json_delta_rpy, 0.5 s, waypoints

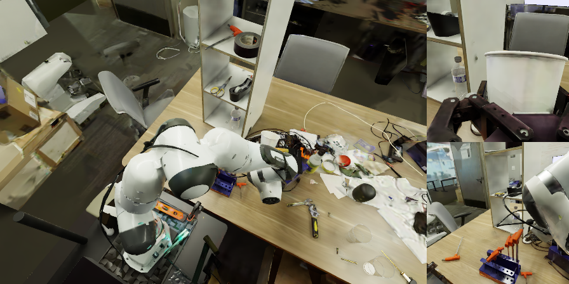R 608 -270 333, 91 34 -22, 36 -93 2, 78. Camera -58 -324 1236, 48 26 -83, 49 -87 1

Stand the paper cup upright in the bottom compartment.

{"arm": {"position": {"x": 39.5, "y": 169.3, "z": -28.5}, "rotation": {"roll": 0.8, "pitch": 1.9, "yaw": 3.3}, "grip": 0.94}}
